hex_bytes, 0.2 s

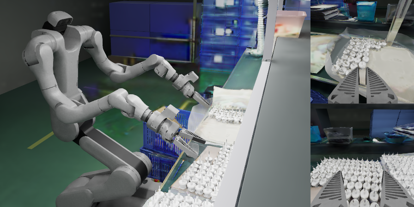R 181 666 1288, 84 44 -32, -36 1 -93, 119. L 301 713 1926, 77 64 -10, -13 0 -99, 21. Base. Camera 808, 0 34 94, 100 0 0

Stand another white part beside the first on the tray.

8008008008008008000237FD8057FF7FA7F67FBD17800800800
